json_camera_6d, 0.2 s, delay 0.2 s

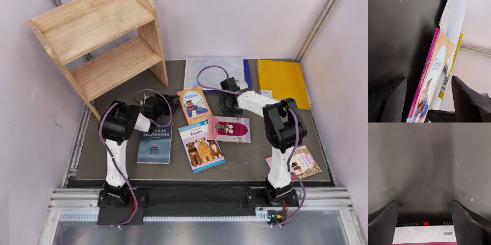R 221 -50 1089, 8 2 100, 99 6 -8, 59. L -40 -108 1118, 44 -55 70, 12 -74 -66, 49. Camera 954, -4 -48 -87
{"right": {"position": [0.221, -0.050, 1.089], "rotation": [0.059, -0.998, 0.020, 0.995, 0.057, -0.085], "gripper": 0.059}, "left": {"position": [-0.040, -0.108, 1.118], "rotation": [-0.888, -0.379, 0.261, 0.123, -0.741, -0.660], "gripper": 0.049}}

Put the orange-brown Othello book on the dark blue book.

{"right": {"position": [0.219, -0.019, 1.067], "rotation": [0.044, -0.999, 0.033, 0.996, 0.041, -0.083], "gripper": 0.060}, "left": {"position": [-0.022, -0.139, 1.131], "rotation": [-0.887, -0.382, 0.261, 0.130, -0.747, -0.652], "gripper": 0.050}}
